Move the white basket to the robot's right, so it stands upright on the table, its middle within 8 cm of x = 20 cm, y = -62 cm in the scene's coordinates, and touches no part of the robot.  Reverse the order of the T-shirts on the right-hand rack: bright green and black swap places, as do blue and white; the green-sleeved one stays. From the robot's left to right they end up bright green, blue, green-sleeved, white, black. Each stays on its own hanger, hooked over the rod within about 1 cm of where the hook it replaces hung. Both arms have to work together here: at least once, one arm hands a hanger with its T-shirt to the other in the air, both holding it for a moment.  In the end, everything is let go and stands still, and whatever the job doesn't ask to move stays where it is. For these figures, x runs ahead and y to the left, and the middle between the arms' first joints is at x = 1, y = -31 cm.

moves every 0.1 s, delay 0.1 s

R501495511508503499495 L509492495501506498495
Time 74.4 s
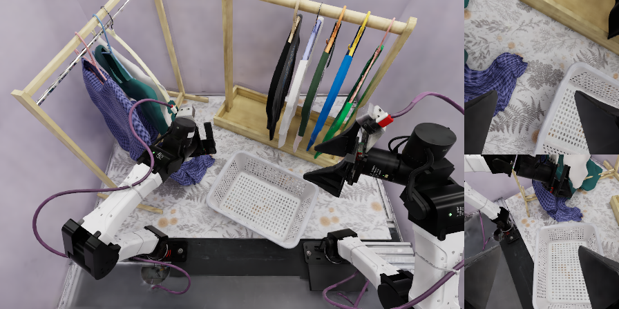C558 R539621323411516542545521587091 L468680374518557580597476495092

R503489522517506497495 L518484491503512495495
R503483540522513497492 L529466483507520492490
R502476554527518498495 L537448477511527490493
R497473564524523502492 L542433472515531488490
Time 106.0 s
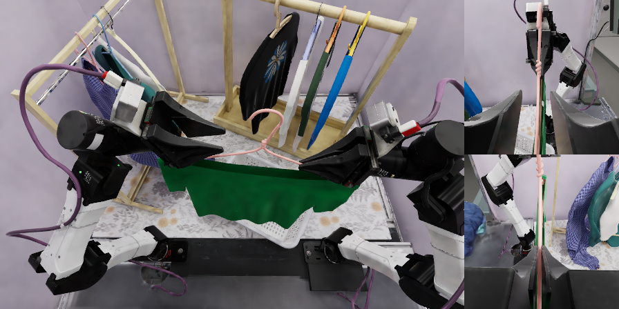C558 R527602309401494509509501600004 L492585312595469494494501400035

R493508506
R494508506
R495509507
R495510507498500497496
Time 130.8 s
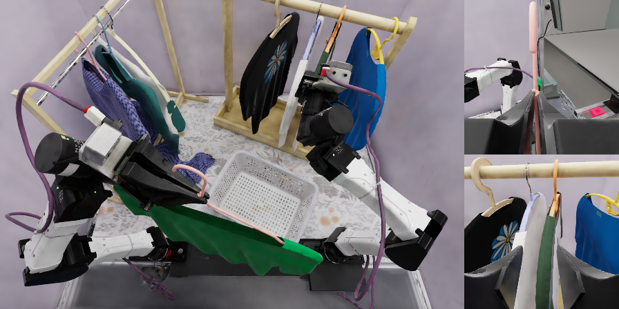C558 R549609380527473593596507474041 L487586286589469467466501406005

R469514508491509494500
R482511504492506493500
R490507501493503493500
R493506501494502492500
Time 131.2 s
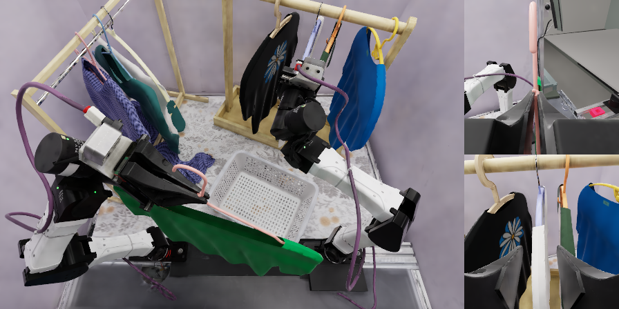C558 R541611383535477591594508466041 L487586286589469467466501406005

R492507502494501492500
R491508503493500491500
R489509503493499490500
R489510504493499490500
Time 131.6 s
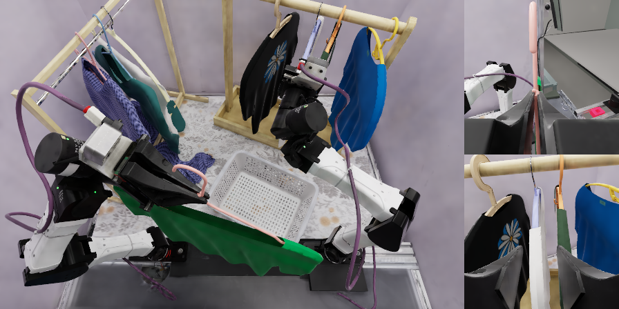C558 R542611382537477590593510464041 L487586286589469467466501406005

R490512504493499490500
R492512505494500491500
R496508503496500494500
R499503501498500497500
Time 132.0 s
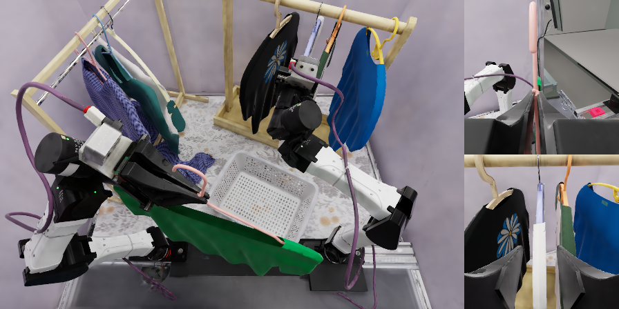C558 R540613383535479591593502464041 L487586286589469467466501406005

hold
hold
R501498499
R501497499
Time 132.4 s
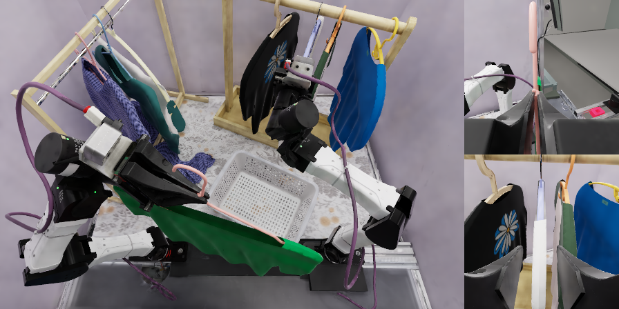C558 R539614383535480592593499464041 L487586286589469467466501406005

R501497499
R501497499
R501497499
R501498499
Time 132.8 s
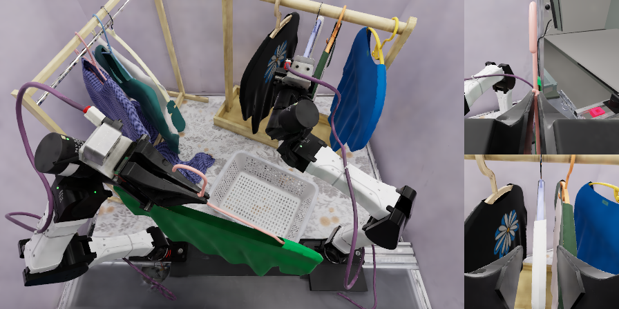C558 R539614383535480592593499464041 L487586286589469467466501406005

R501498499
R501498499
R501498499
R501498499
R501498499
R501498499
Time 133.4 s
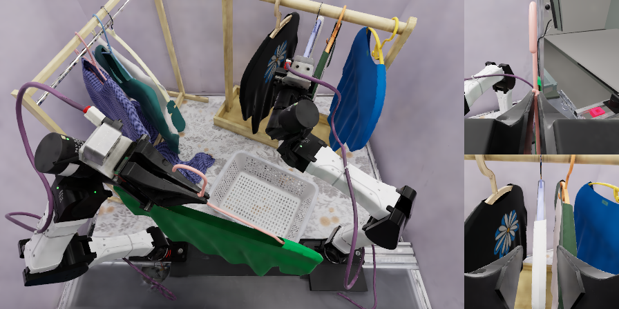C558 R539614383535480592593499464041 L487586286589469467466501406005

hold
hold
hold
R500504504501499501500
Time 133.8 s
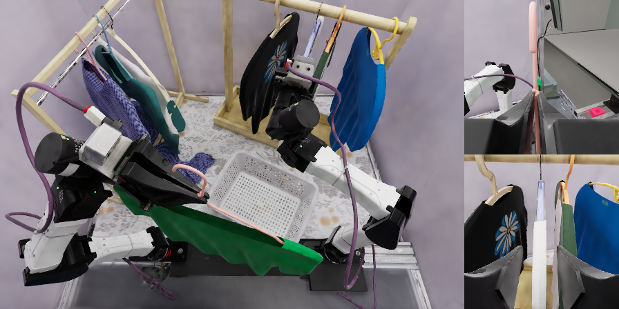C558 R539613383535479591593500464041 L487586286589469467466501406005

R500508509502498502500
R503520517502498502500
R505532525
R505532523
R504531524
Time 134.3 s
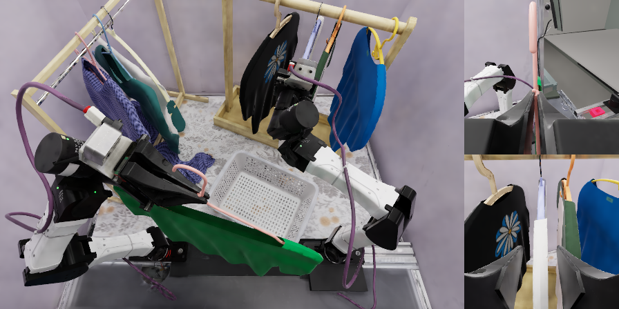C558 R541617387535479591594502465041 L487586286589469467466501406005

R502527522500497499500
R503529523
R502524519499498498500
R500521518499499498500
